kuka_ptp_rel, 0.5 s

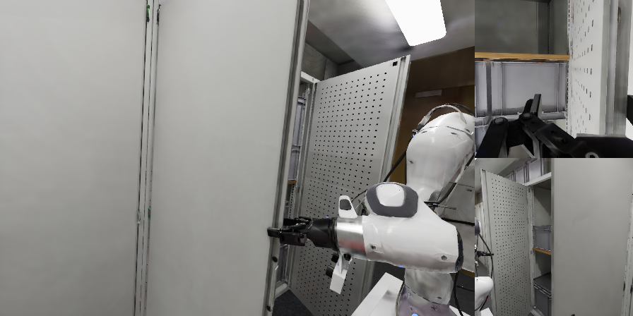R joints 70 -10 12 -137 -91 118 125, 269 513 599, 93 24 -26, -25 97 -1, 88. Camera -48 903 832, 80 -59 -9, -58 -81 9

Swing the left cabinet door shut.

PTP_REL {A1 -5.28, A2 -14.08, A3 -9.15, A4 -10.72, A5 3.44, A6 4.10, A7 -6.95}
GRIP(87.3)
